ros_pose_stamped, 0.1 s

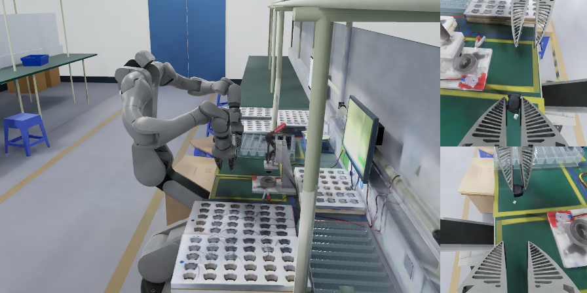R 388 -98 102, 2 52 -85, 100 -9 -3, 43. L 411 72 104, 3 -53 -85, -100 -8 1, 27. Camera 539 -1765 818, -10 93 -34, 99 11 0
right_pose: {position: {x: 0.3882, y: -0.0981, z: 0.1024}, orientation: {x: -0.715, y: -0.645, z: -0.189, w: 0.193}}
right_gripper: {position: 0.0434}
left_pose: {position: {x: 0.4112, y: 0.0717, z: 0.1041}, orientation: {x: 0.707, y: -0.652, z: 0.197, w: 0.191}}
left_gripper: {position: 0.0274}

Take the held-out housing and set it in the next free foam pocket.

right_pose: {position: {x: 0.4084, y: -0.0663, z: 0.1222}, orientation: {x: -0.687, y: -0.672, z: -0.198, w: 0.190}}
right_gripper: {position: 0.0444}
left_pose: {position: {x: 0.4140, y: 0.0438, z: 0.1091}, orientation: {x: 0.685, y: -0.675, z: 0.199, w: 0.191}}
left_gripper: {position: 0.0231}
